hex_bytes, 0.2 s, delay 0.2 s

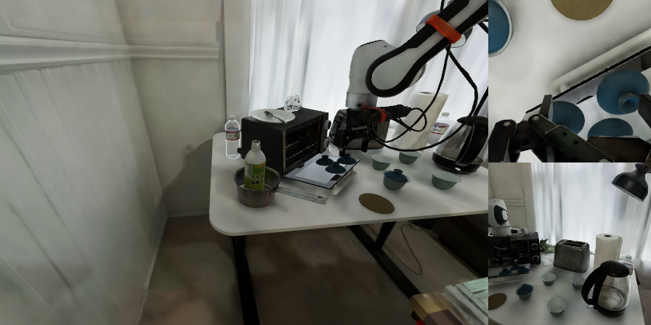R 391 314 636, 11 99 -4, -96 10 -26, 84. Camera 433, 1 48 88, 100 -1 0

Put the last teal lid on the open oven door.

8F760786F7B0797809002
